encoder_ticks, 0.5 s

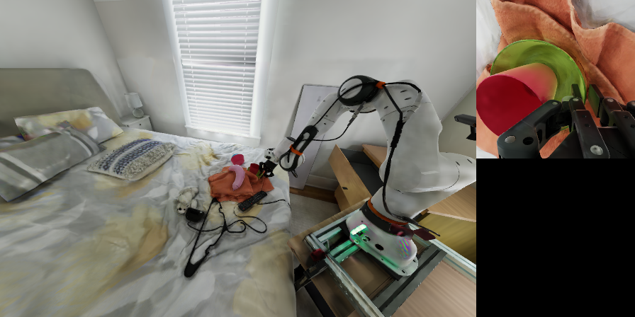R joints -15 48 22 -128 -21 188 -87, 559 169 34, 25 32 -91, -92 -21 -33, 18. Camera -56 649 693, 75 -36 -56, -41 -91 3
1872,2590,2299,595,1809,4191,1053,18

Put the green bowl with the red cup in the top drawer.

1872,2590,2299,595,1809,4191,1053,0
